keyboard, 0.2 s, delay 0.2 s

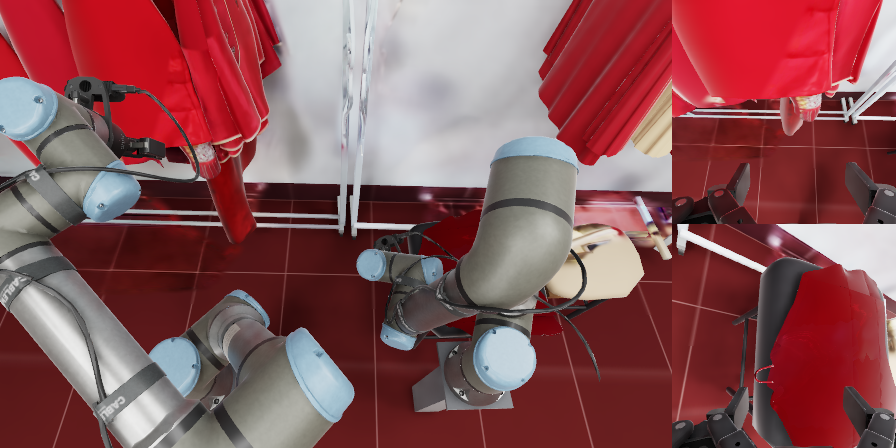R 241 1107 461, 51 80 30, 83 -56 8, 88. L -398 611 506, -3 86 50, 100 3 1, 87. Camera 1205, 0 87 49, 100 0 0

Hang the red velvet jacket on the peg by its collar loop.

R> d3 f1 s1 q1 l1
